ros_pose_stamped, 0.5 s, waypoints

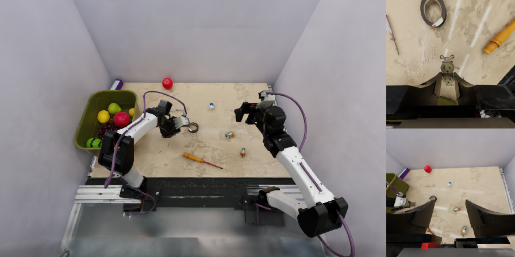R 353 -168 296, 91 32 -26, 28 -94 -20, 86. L 313 198 87, 23 -33 -91, -92 -37 -10, 29. Camera -163 31 953, 51 4 -86, 9 -100 1
right_pose: {position: {x: 0.3534, y: -0.1683, z: 0.2955}, orientation: {x: -0.791, y: -0.052, z: -0.587, w: 0.164}}
right_gripper: {position: 0.0858}
left_pose: {position: {x: 0.3129, y: 0.1981, z: 0.0872}, orientation: {x: 0.806, y: -0.555, z: 0.195, w: 0.071}}
left_gripper: {position: 0.0286}

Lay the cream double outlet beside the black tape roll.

right_pose: {position: {x: 0.3535, y: -0.1683, z: 0.2956}, orientation: {x: -0.791, y: -0.052, z: -0.587, w: 0.164}}
left_pose: {position: {x: 0.3508, y: 0.1057, z: 0.0760}, orientation: {x: 0.725, y: -0.668, z: 0.131, w: 0.107}}
left_gripper: {position: 0.0000}
